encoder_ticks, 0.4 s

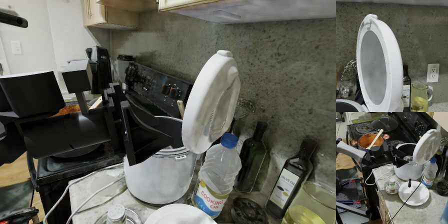R joints -37 113 94 30 -25 6, 529 -306 276, 96 -20 17, -20 -98 -1, 74. Camera 371 -536 433, 55 74 -38, 82 -56 10
1625,3338,3123,2387,1766,2112,74

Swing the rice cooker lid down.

1626,3336,3125,2420,1761,2121,74
